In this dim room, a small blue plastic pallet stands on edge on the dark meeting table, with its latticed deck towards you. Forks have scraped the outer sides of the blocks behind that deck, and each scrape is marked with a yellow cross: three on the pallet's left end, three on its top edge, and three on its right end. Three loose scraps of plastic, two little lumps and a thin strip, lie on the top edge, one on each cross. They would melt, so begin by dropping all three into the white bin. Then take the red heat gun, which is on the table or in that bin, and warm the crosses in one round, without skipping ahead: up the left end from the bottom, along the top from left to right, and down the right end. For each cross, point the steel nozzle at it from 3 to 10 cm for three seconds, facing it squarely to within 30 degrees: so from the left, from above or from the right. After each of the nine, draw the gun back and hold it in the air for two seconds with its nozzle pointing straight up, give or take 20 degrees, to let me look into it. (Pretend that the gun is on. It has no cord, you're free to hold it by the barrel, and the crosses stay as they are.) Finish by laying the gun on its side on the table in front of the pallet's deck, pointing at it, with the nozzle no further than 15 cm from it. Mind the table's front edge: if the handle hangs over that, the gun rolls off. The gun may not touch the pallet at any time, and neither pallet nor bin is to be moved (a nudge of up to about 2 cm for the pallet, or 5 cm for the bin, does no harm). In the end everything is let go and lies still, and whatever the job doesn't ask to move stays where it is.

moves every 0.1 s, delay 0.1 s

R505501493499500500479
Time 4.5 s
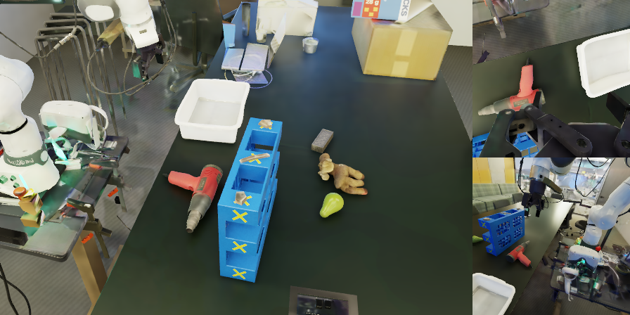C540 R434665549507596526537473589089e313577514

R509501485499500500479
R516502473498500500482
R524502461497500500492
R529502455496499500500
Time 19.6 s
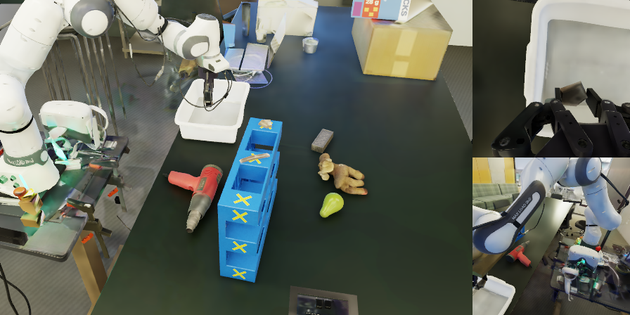C540 R472730611499600502505498600041e392608542

R512526540498497499490
R512528534498497499490
R513521523497498499490
R515519515497499499490
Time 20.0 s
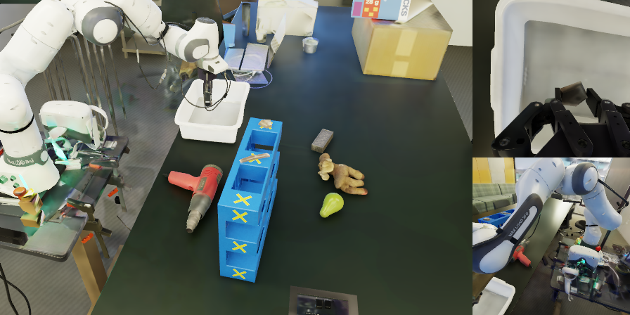C540 R471738623499600503502497600041e394616548

R517517508
R517516504
R516514503498499498490
R515512503498499498490
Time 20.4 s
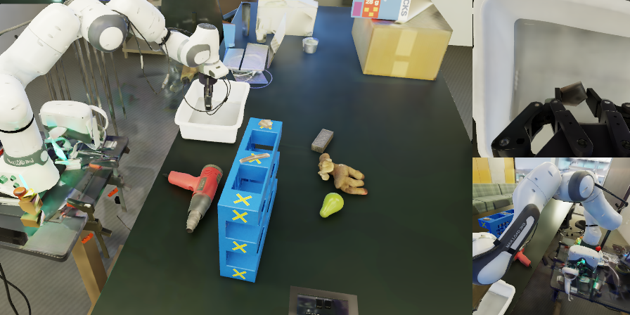C540 R471744625498600503502497600041e396622551

R515509503498499498490
R515507503498499497490
R516506503498499497490
R516507502498499497490
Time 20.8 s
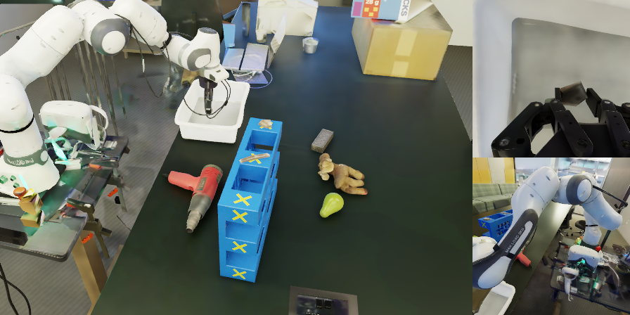C540 R471748625497600502502498600041e397625551

R516507502498499497490
R516504502499499497519
R516501502499499497519
R516498502498499497519
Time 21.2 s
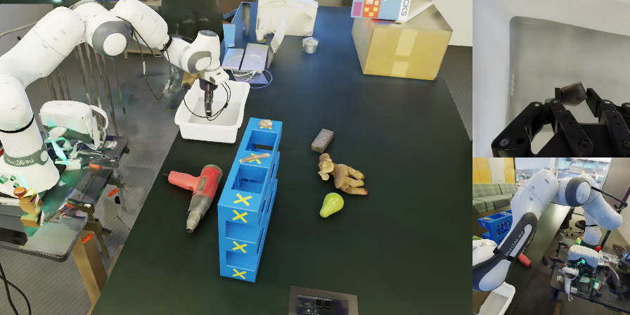C540 R471751626497600502501498600045e398626552

R515497501498499497512
R515497501498499497500
R514497501498499497500
R512498501
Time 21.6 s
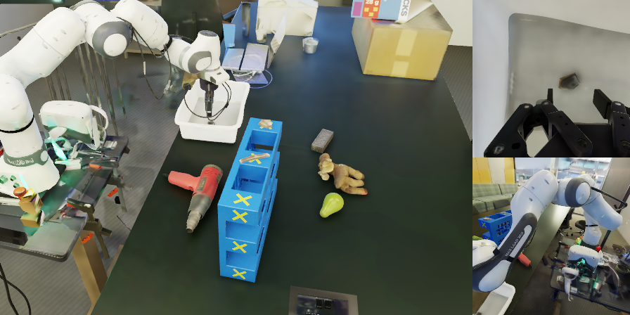C540 R472751626499600502501498600060e398627552

R509498501
R504499500
hold
hold
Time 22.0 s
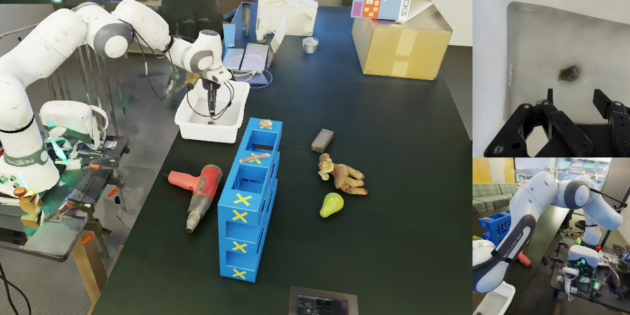C540 R475751626501600501500499600060e398629553

R499499499
R499499499
hold
hold
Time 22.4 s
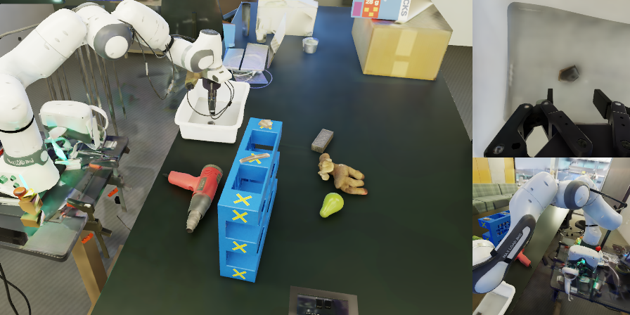C540 R475750626500600500501499600060e398628553

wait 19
R499486499
R499472499
R502453489
R503439478
R504442467500498501508
R503451460501497502508
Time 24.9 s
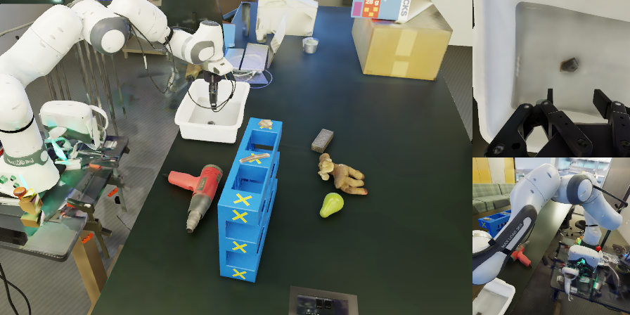C540 R477739624502600500501500600061e397623551

R501464457501496502506
R499473457502495503500
R498477459502495503500
R499477461503495503500
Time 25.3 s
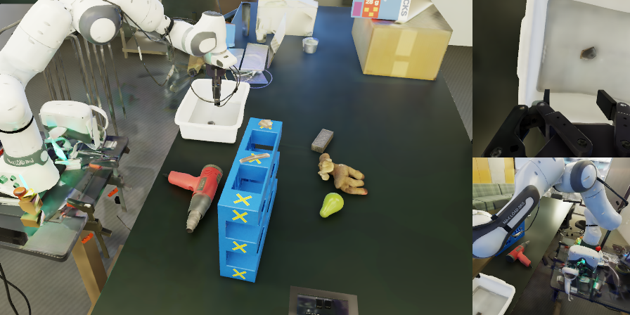C540 R481728611503600498500502600068e395612544

R500476463503495503500
R501475464503495502500
R501474464503494502500
R501474464503494502500
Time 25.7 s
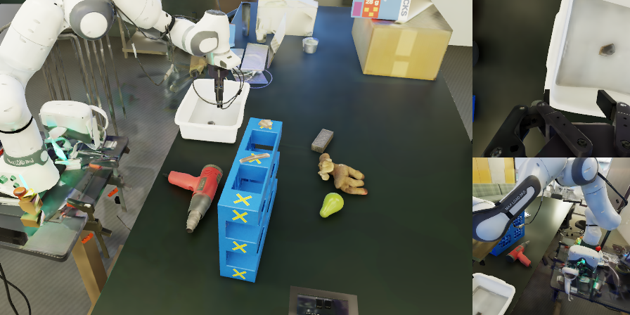C540 R484722598502600497497503600068e393606537

R501474464504494503500
R501474464504495503500
R502474464504495502500
R502474465503495502500
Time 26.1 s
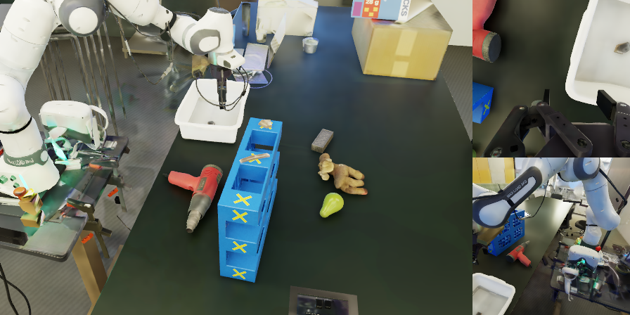C540 R487715585501600498494502600068e391601531

R502475466503494502500
R503475467503494502500
R504475467504494502500
R504475466504495501500
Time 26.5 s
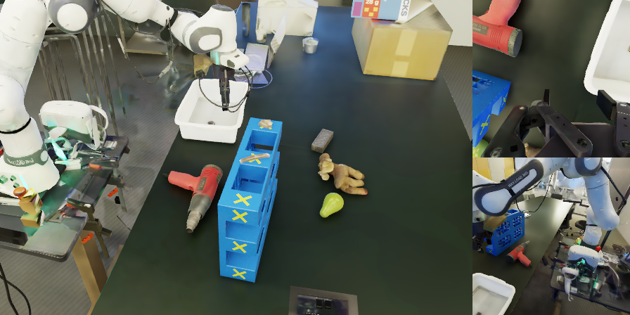C540 R489709572501600497491503600068e389597526

R505475465504495501500
R505475465503495501500
R505474466503494501500
R506475466503494501500
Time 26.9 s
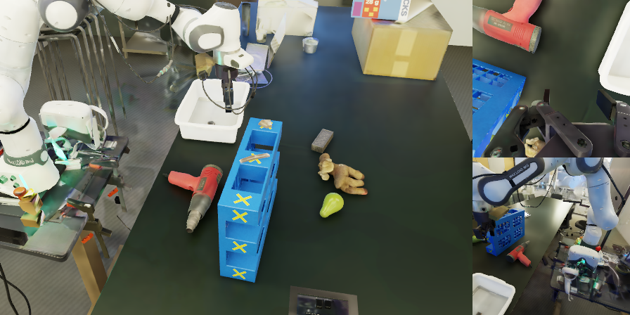C540 R492702560501600498488502599068e386594521

R507475466504494501500
R508475466504495501500
R509475466504495501500
R510475466503495501500
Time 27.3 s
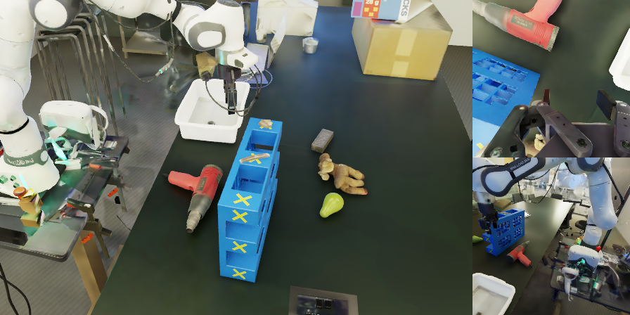C540 R494696547500600498485502599068e384591517

R512475467503494500500
R514475467504494500500
R515477467504494500500
R516478465504494500500
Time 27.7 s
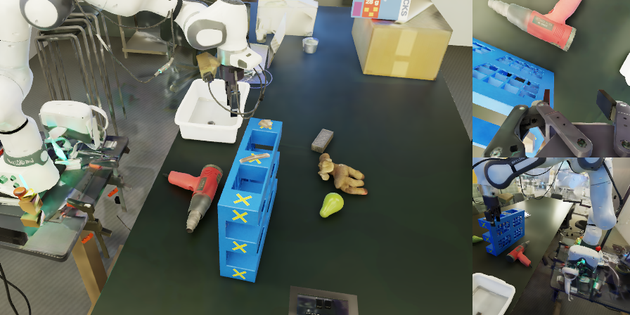C540 R496690535500600498482502598068e383590514

R517481464504494500500
R517483464504494500500
R518485464504494500500
R519487464504494500500
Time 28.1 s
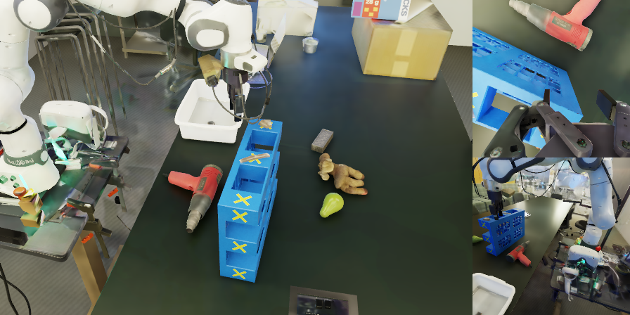C540 R499685521500600498479502598068e383589510

R520488464504494500500
R522490464504494500500
R523492464504494500500
R524493463504494500500
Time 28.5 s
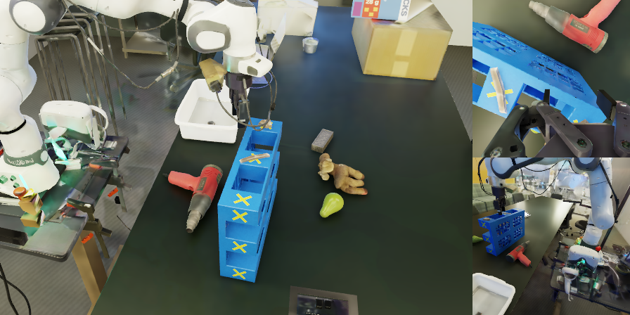C540 R501682508500600497476503597068e383590507

R525494463504494500500
R525493463504494500500
R522495477505495500500
R522496479505496499500
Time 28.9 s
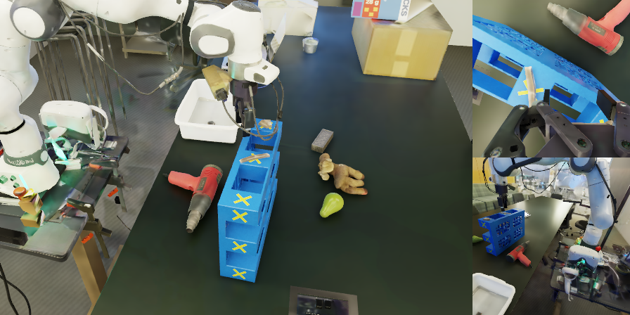C540 R504680494499600497473502596068e386592503

R521496481504495499500
R521496481504495499500
R519497487504496499500
R518497489504496499500
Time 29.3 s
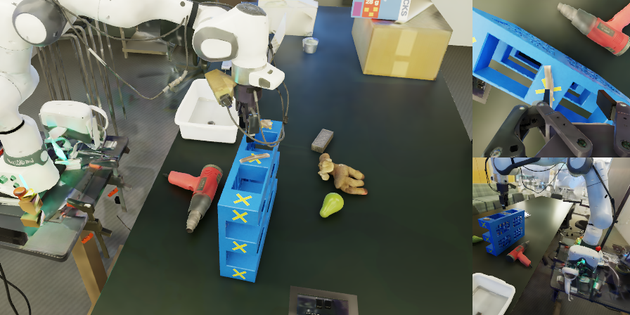C540 R506678487499600498472502596068e388594501

R517498491504496499500
R516498492504496499500
R516498492504497499500
R515498493504497499500
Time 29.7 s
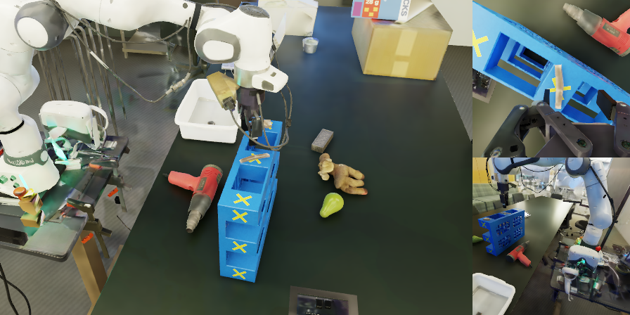C540 R508678483499600498471502596068e390596499

R515498494504497499500
R515498494504496499500
R515498495504496499500
R514499497504497499500
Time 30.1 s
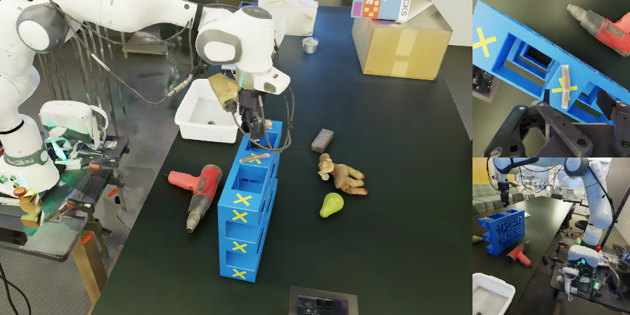C540 R508677480498600498471502596068e391597498

R513500500504497499500
R513500502504497498500
R512500503504497498500
R512500503504497498500
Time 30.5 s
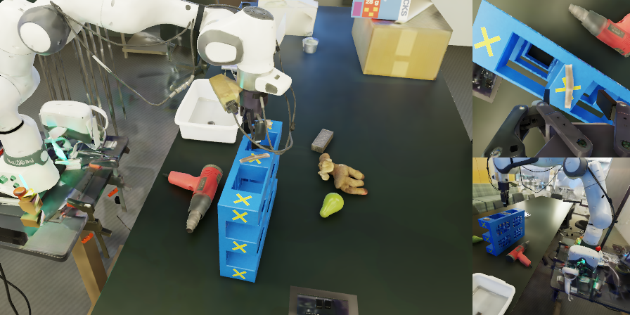C540 R509677479498600498470502596068e392598498

R512500503504497498500
R510500502503498499500
R508500501
R504500501
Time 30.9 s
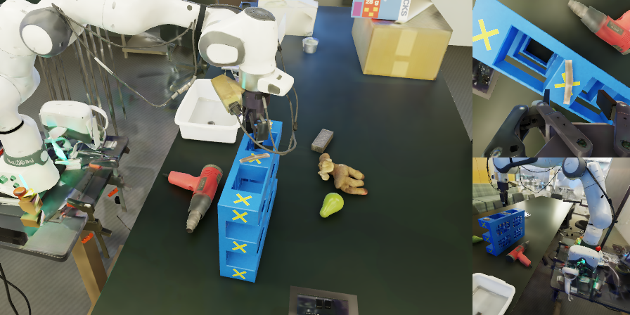C540 R511677479499600500469499595068e393599498

R502500501
hold
R499499501
R498499501
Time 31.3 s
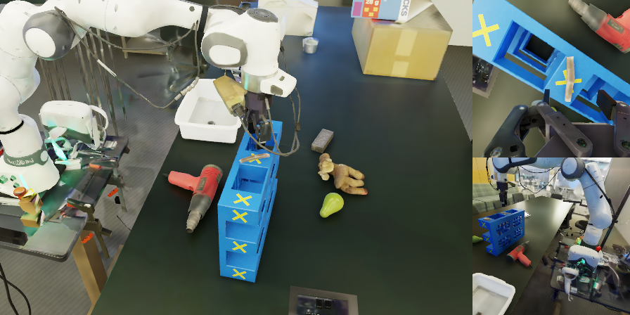C540 R512677479499600501468499595068e394601497

R498499501
hold
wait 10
R497511501500500500476
R496521502500500500476
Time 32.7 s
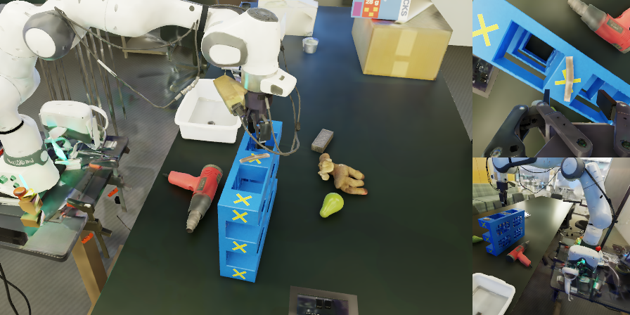C540 R512677480499600501468498595066e394601497

R497521502500501500479
R500524501499501498490
R502523501
R502522500499501497500
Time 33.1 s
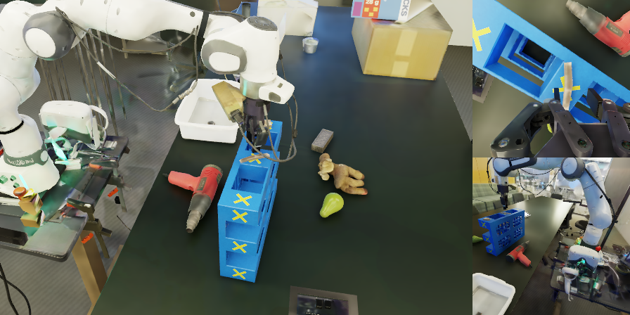C540 R510683480497600502468497595044e394601497

R502516500
R503514499
R504512499
R504512499
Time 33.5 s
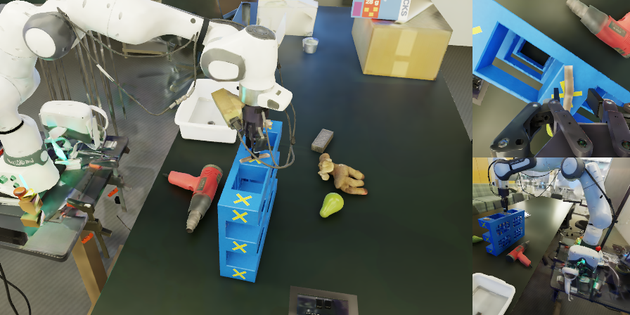C540 R510688481497600502468497595045e394601497

R504512499
R505513498
R505513498
R505512498499502498500
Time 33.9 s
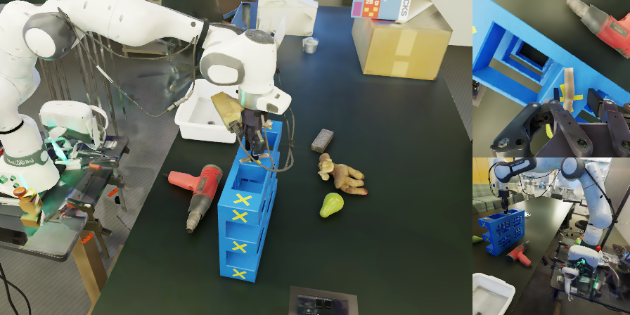C540 R509690481497600502468497595045e394601497

R506509498
R507507498499501497500
R508506498499501497500
R508506498499501497500
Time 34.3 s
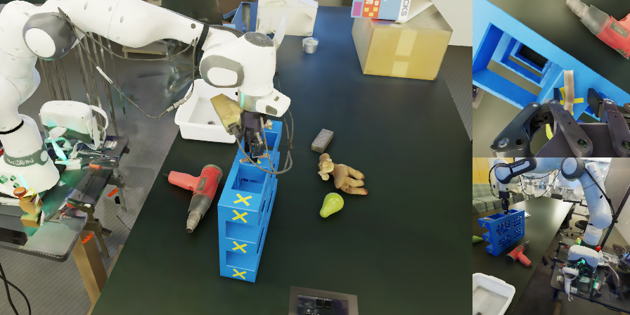C540 R509692481497600502468497595045e394601497

R507505498
R506504498
R504503498499501499460
R502502498499500500460
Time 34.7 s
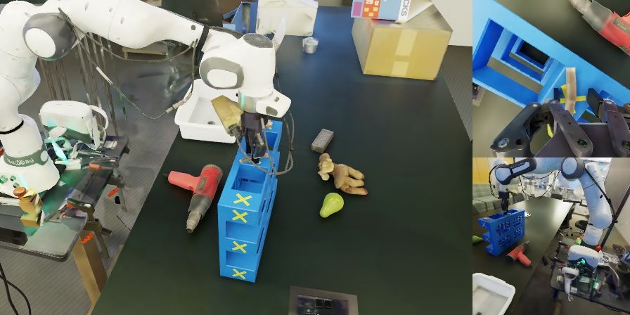C540 R510693481499600502469498595043e394601497

R501502499499500500460
R500503501500500501469
R499503502500500501480
R499503502500500501484
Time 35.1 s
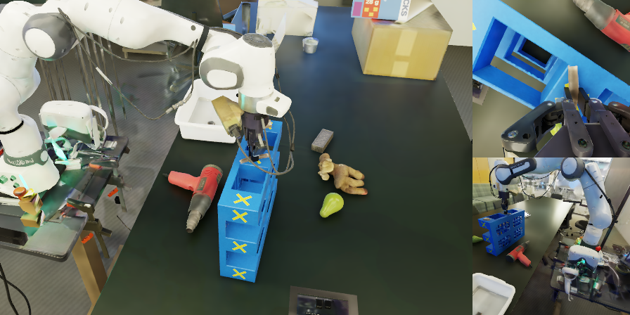C540 R511692480501600501469499595016e394601497

R499503502500500501484
R499503502500500501484
R499503502
R499503502
R499503502
R499503502
R499503502
R499503502
R499503502
R499503502
R499503502
R499503502
R499503502
R499503502
R498491506
R496479509
R493475522
R490472533500501500490
R486475542
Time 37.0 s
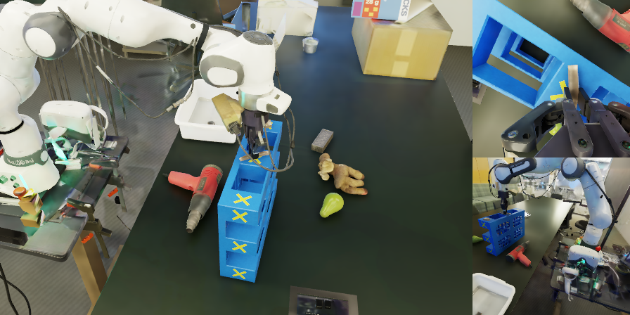C540 R511691483501600501469499595016e393600498

R482481545
R478486545
R478489543499501501490
R479490542
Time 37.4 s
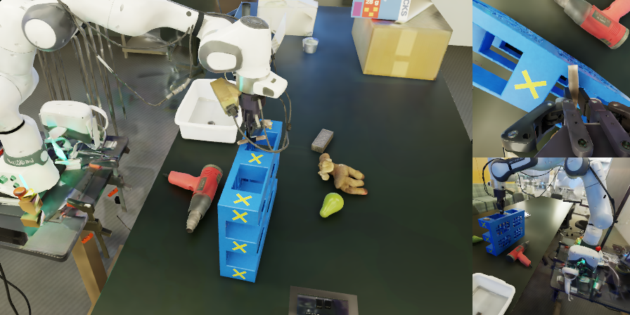C540 R509688497500600502470498595016e391597502

R480491541499502500490
R481491540
R482491540
R483490539
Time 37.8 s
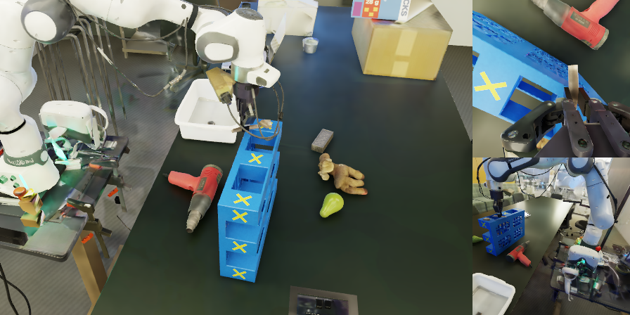C540 R505688512498600502471497596016e388594506

R483490539498501498490
R484492539498502498490
R484494539498502498490
R484498538498501498490
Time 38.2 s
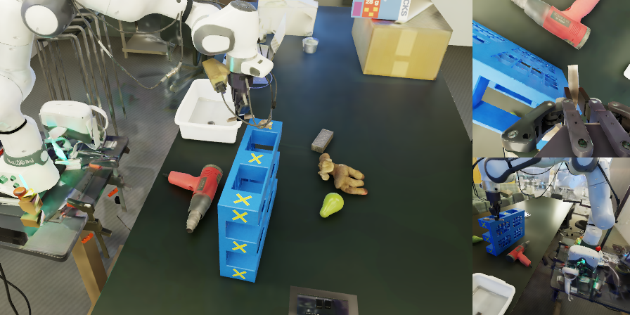C540 R501688526498600503473497596016e386592510

R485501537498501498490
R486505535498501498490
R487508534498501498490
R487510533498501498490
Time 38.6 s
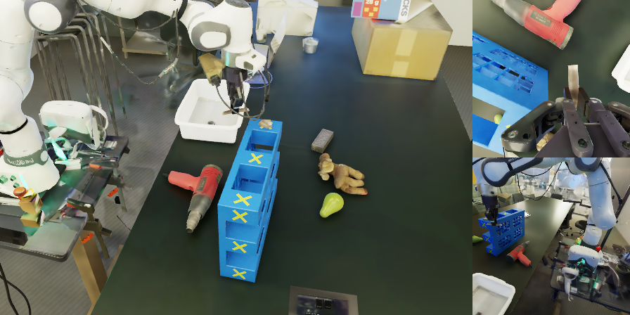C540 R497691539498600503474497596016e385592514

R488512533498501498490
R489513534498501498490
R491514534498501498490
R492515535
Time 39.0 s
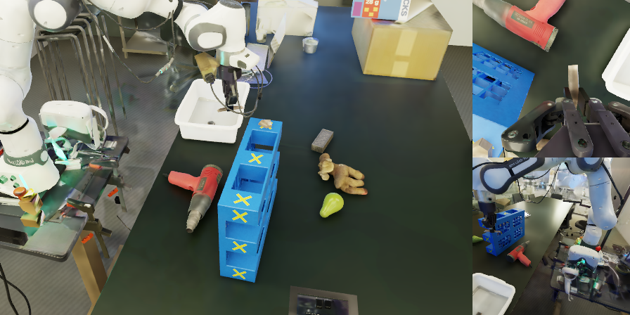C540 R493697551498600502475497597016e385592517

R493515535
R494516536499501498490
R494516536
R495516536
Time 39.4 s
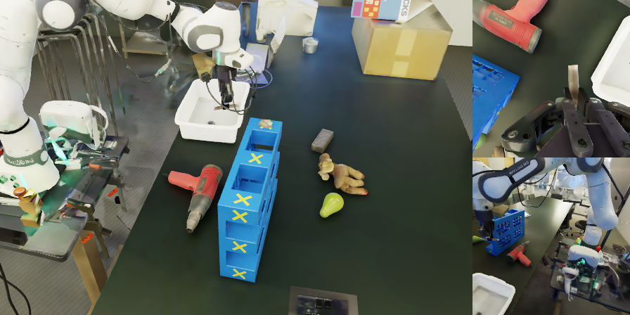C540 R489703563498600502476498597016e386593521

R495516536499501498490
R495516536
R496515536499502498490
R497515537
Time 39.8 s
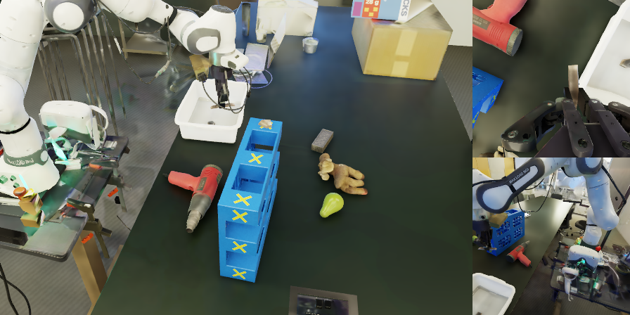C540 R485710575498600502477498597016e388596525

R498515537
R500515538
R501515539
R502515540499501498490
